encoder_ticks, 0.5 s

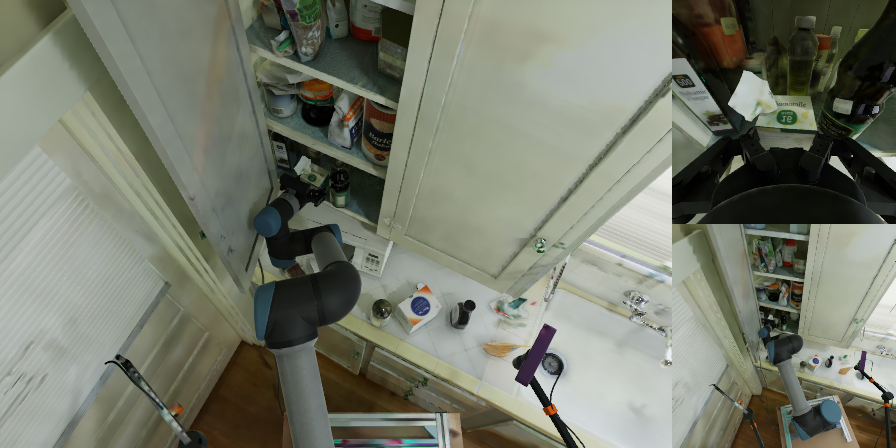R joints -167 -26 72 -189 -125 23, 856 191 442, 77 -41 -49, -47 -88 0, 76. Camera 50 111 1729, 45 0 -89, 0 -100 0
148,1754,2866,-105,630,2311,76

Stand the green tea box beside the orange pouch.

147,1755,2864,-103,627,2310,70
